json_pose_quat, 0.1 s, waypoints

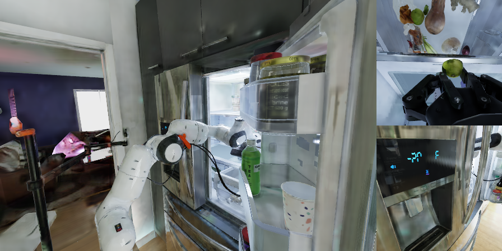R 800 -63 254, 44 7 -89, -12 99 1, 35. Camera -75 -583 661, 59 79 -15, 80 -60 -4
{"arm": {"position": [0.800, -0.063, 0.254], "rotation": [0.230, -0.059, 0.971, 0.021], "gripper": 0.035}}

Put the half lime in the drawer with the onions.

{"arm": {"position": [0.756, -0.043, 0.230], "rotation": [0.126, -0.095, 0.986, 0.048]}}
